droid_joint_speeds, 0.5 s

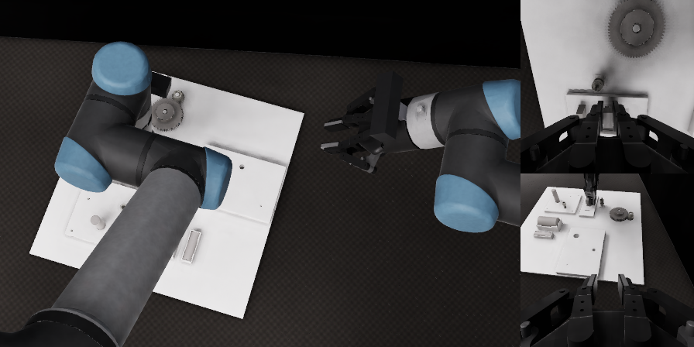R joints -194 -71 109 -122 -46 -99, 587 -85 150, 10 70 -71, 99 -14 0, 27. L joints -195 -63 103 -124 -83 -2, 586 257 46, -8 14 -99, -25 -96 -12, 11. Camera 239 20 1111, 28 1 -96, 4 -100 0

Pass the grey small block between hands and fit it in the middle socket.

[0.00, 0.00, 0.00, 0.00, 0.00, 0.00, 0.68, 0.04, -0.02, 0.06, -0.12, -0.07, 0.04, 1.00]
